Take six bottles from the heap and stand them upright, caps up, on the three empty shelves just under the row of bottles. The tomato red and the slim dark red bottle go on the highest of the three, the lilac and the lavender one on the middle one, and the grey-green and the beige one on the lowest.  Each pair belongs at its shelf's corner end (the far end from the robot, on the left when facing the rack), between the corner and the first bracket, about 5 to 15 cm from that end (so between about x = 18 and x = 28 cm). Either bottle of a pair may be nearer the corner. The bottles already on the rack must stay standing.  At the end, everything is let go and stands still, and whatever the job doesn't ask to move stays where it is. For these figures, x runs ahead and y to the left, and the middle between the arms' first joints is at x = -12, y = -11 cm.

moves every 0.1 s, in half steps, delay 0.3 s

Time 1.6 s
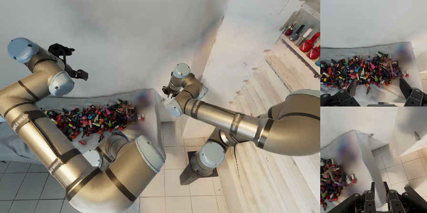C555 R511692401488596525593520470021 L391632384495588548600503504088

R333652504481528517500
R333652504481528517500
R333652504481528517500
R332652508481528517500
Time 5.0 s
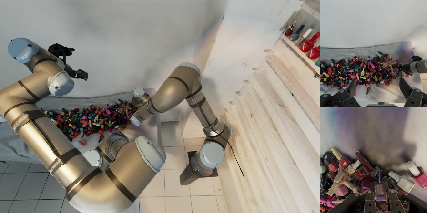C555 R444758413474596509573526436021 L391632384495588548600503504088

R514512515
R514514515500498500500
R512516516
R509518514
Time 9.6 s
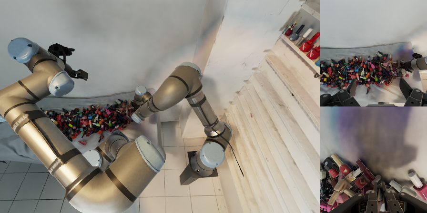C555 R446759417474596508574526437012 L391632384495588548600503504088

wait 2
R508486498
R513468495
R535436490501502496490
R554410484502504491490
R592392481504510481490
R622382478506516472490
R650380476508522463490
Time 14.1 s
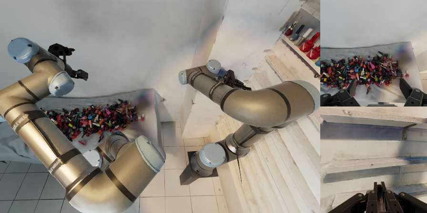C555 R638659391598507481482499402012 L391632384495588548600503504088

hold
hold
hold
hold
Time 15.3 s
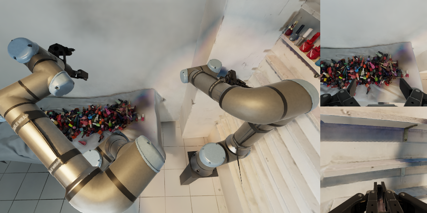C555 R640659391598505481481499402012 L391632384495588548600503504088

R592508483
R578512484
R562516486
R541514491
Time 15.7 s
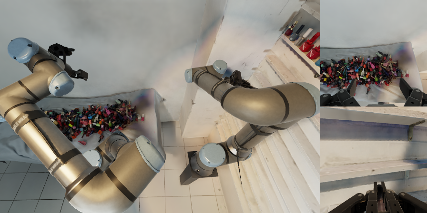C555 R649659389598505481481499402012 L391632384495588548600503504088

R525510492
R513506495
R507504496
R503502497
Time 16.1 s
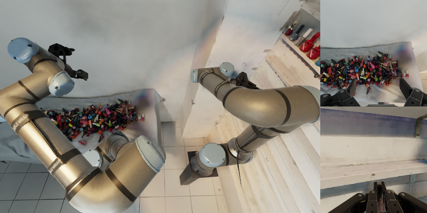C555 R656661388598505481481500402012 L391632384495588548600503504088

hold
hold
hold
hold
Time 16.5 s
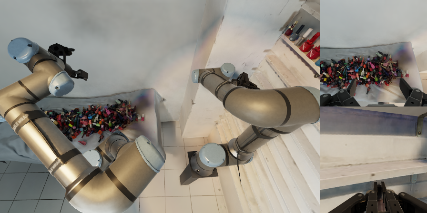C555 R657661388598505480480499402012 L391632384495588548600503504088

hold
R500502500
R500504500
R500504500
R500506500
R500506500
R500506500
R500506500
R500506500
R500506502
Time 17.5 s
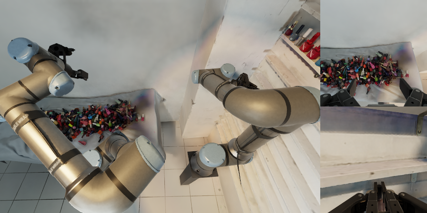C555 R657662388598505480480499402012 L391632384495588548600503504088

R500506502
R500508502
R500508500
R500508500
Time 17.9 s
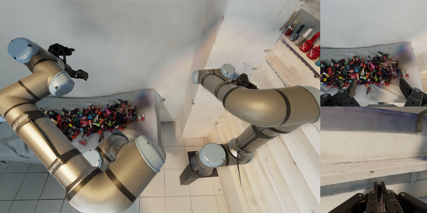C555 R657663388598505480480500402012 L391632384495588548600503504088

R500508500
R500506500
R500500500
hold
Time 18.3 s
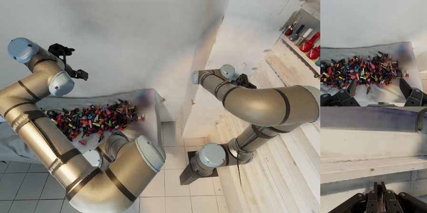C555 R657664388598505480480500402012 L391632384495588548600503504088

R500498500
R500496500
R500494500
R500492500
R500492500
R500494500
R500496500
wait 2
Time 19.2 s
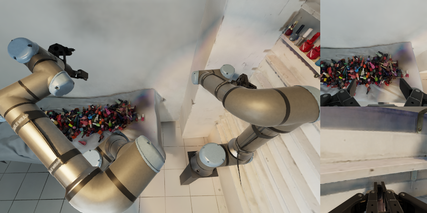C555 R657663387598505480481499402012 L391632384495588548600503504088

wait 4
R500500500500500500514
R500500500500500500512
R500500500500500500512
R500500500500500500512
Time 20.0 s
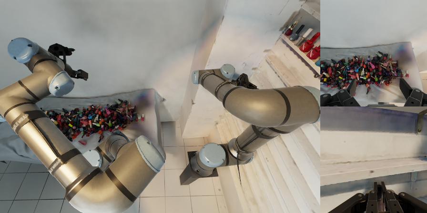C555 R657663387598505481481499402012 L391632384495588548600503504088

R500500500500500500508
hold
hold
hold
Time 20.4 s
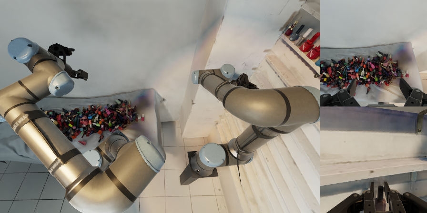C555 R657663387598505481481499402023 L391632384495588548600503504088

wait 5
R481498504
R463498507
R423498514499498502511
R388500522497498503511
R350510524491492512511
R323520526486486520511
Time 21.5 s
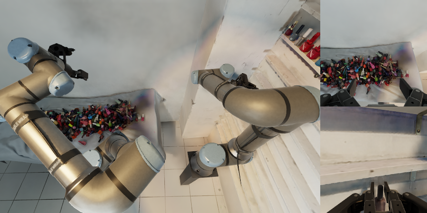C555 R654662388598505480480499402023 L391632384495588548600503504088

R305532525480480527500
R295544521475476533500
R291550519472474537500
R289554518468472540500
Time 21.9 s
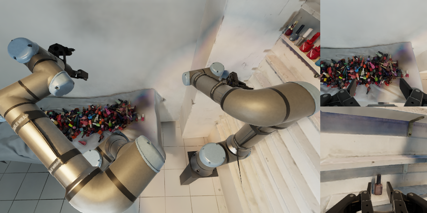C555 R636664391598510484484495401035 L391632384495588548600503504088

R289556518468472540500
R287558518466470541500
R286560516468470540500
R286562516469470542500
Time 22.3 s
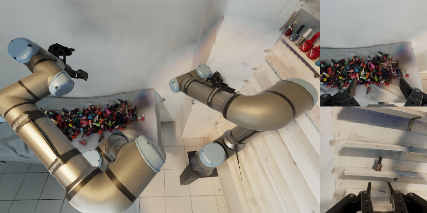C555 R612669394597523492497482402035 L391632384495588548600503504088

R288564516469470542500
R288568514469470542500
R290572514468470540488
R289576512468470540488
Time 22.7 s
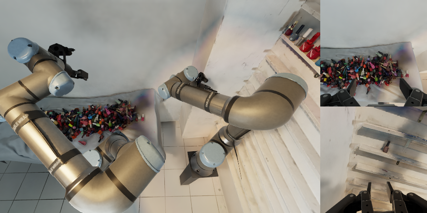C555 R586676396592539500513470406035 L391632384495588548600503504088

R291580511468470540488
R293584511468470540490
R295588508468470540500
R295592508468470540500
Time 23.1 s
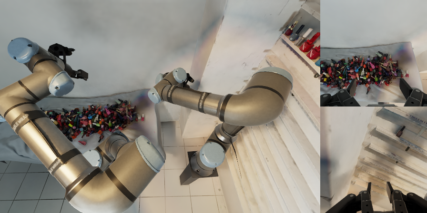C555 R562685398584554504530461413026 L391632384495588548600503504088

R296596506468472540500
R296598506468472540500
R298600506468472540500
R298602506468470540500
